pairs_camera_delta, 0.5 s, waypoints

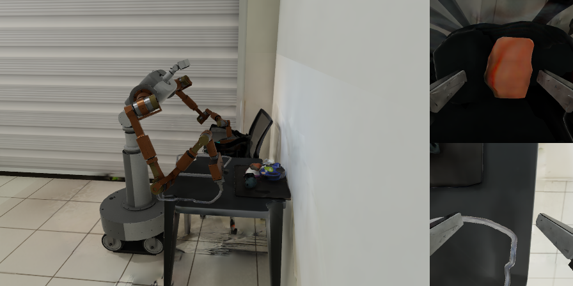R 39 216 1480, 27 91 31, -11 35 -93, 84. L 132 119 2252, 10 99 10, -99 10 -8, 84. Camera 809, 0 -94 -34

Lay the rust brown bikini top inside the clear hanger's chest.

R: position x=+0 y=+0 z=+0 rotation rx=+0.0 ry=-0.1 rz=+0.0 | L: position x=+0 y=+12 z=+1 rotation rx=-0.5 ry=+0.1 rz=+0.1 grip=-6
